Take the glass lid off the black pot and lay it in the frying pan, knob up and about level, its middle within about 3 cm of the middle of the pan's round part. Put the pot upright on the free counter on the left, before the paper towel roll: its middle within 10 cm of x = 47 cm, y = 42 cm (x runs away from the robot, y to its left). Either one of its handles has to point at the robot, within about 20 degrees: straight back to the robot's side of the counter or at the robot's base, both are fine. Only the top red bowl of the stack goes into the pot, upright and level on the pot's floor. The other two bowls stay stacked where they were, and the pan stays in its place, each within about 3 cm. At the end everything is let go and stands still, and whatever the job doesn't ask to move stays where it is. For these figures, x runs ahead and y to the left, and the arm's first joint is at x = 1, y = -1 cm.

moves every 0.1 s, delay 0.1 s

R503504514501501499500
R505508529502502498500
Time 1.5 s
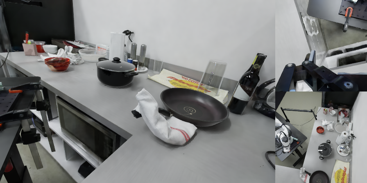C526 R440497329494597477439515578088e328410318

R508512542503503496500
R507511537503503497500
R507512539503504497500
R508513542503505497500
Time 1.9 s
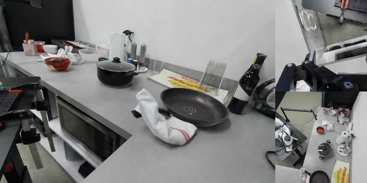C526 R441499338497598479440515579088e330409318

R510514548504505497500
R508512539503504498500
R508513539503504498500
R509513541503505497500
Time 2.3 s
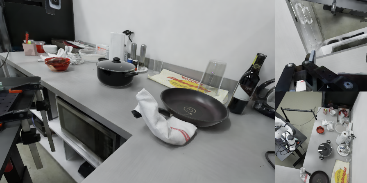C526 R443503349499598482443514581088e334407319

R510513548504506497500
R508510539503505498500
R508511540503505498500
R510511543504505498500
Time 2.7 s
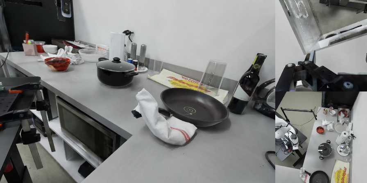C526 R445507361503599486446513583088e340404321

R511512549504505497500
R509509540503504498500
R510510542503504498500
R511510545504505498500
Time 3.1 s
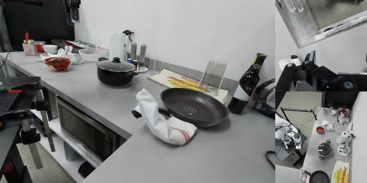C526 R447510371506599488448513585088e345402323

R511512550504505498500
R509510541503504499500
R509511543503505499500
R510512545504505498500
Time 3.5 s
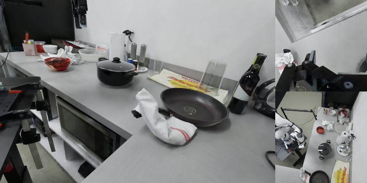C526 R449512382509599491451512586088e351400327

R511513551504505497500
R508511542504504498500
R508512543504505499500
R510512545504505499500
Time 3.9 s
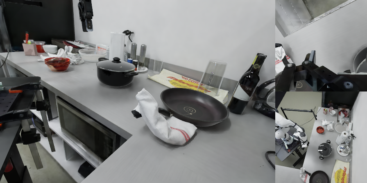C526 R452516394512599494454511588088e358399332

R511513551504505498500
R509511542503504499500
R509512543503504498500
R511513544503504497500
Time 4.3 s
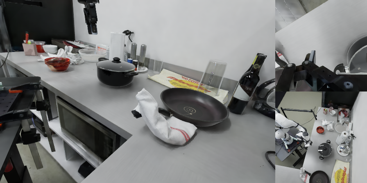C526 R453519404514599498457508590088e365398337

R513513549503505496500
R511511540502504497500
R512512542503504497500
R513513544503504497500
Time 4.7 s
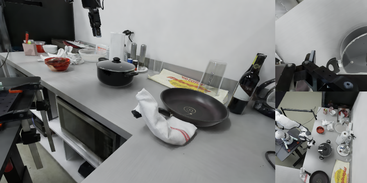C526 R455522417517598500461506592088e373399342

R514514549503504496500
R511512540503503498500
R511513542503503498500
R512513545503504497500
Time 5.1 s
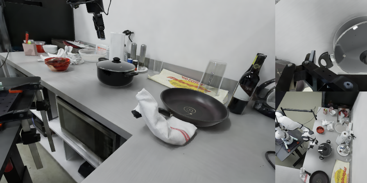C526 R458525427520598503463505593088e381401348

R513514550504504496500
R510512542503504497500
R510513543503504498500
R511513546503504497500
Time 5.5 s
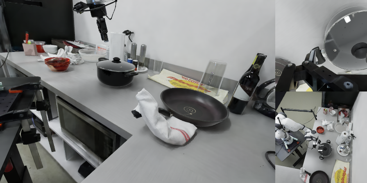C526 R460528437523597505466504594088e387403352

R512513549504504496500
R511512542504503497500
R511512538503503497500
R512511532503503497500
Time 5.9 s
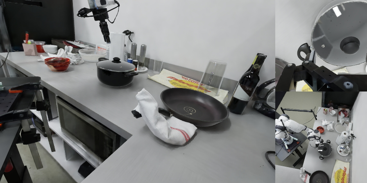C526 R461531449526596507469502595088e394407357

R512509530502503497500
R511508526502503498500
R510506523502503498500
R510505519501502498500
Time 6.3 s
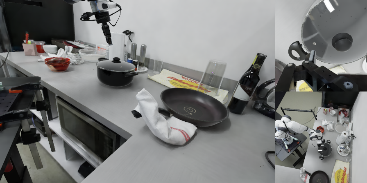C526 R463533456528596509470500596088e398410362

R509504516501502497500
R508504515501502497500
R507504514501502497500
R507503514
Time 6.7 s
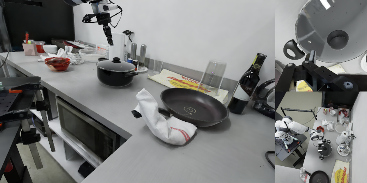C526 R464534459529595509471499596088e400412364

R507502512
R507502509
R507501506
R506501505
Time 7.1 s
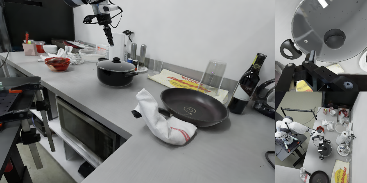C526 R464535462529595510472499596088e401413365

R506500504
R505500504
R504501503
R502501502
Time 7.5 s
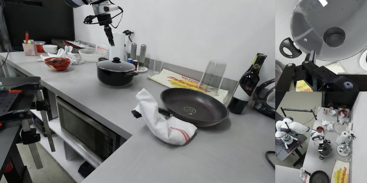C526 R465535462530595510472499596088e401413366

hold
hold
hold
hold
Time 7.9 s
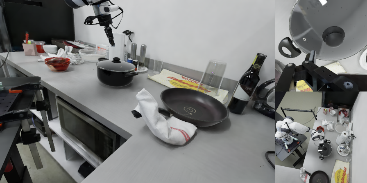C526 R466535463531595510473499596088e401414366

hold
R506513501500500498482
R512525503501500496482
R512527505501500496484
R511531508502500497494
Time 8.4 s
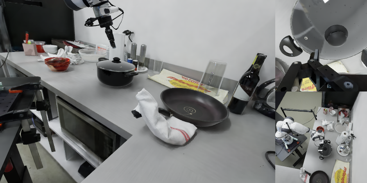C526 R468538462534594509473501596072e402415368

R510529509502500498500
R510526509503500498500
R508520509503499499500
R506516508
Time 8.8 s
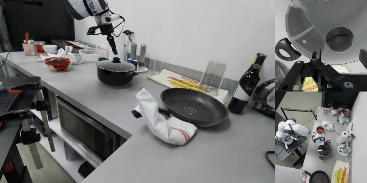C526 R471547463537593509473502596070e405419372

R504513507
R503511506
R502511506
R501510506
